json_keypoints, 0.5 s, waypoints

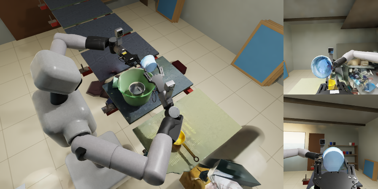R 463 -51 366, 12 90 42, 99 -13 0, 67. L 429 41 341, 4 -99 10, -100 -4 -1, 23. Camera 64 -540 992, 33 49 -81, 83 -56 1
{"right": {"points": [448.2, -158.5, 315.0, 419.4, -44.7, 365.5, 506.0, -56.5, 365.6]}, "left": {"points": [423.5, 160.2, 328.9, 407.0, 40.0, 341.3, 450.2, 41.9, 341.5]}}

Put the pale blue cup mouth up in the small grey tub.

{"right": {"points": [448.1, -158.4, 315.1, 424.5, -45.4, 365.6, 500.8, -55.7, 365.7]}, "left": {"points": [424.2, 145.3, 317.4, 406.9, 31.1, 356.6, 450.4, 32.9, 356.9]}}
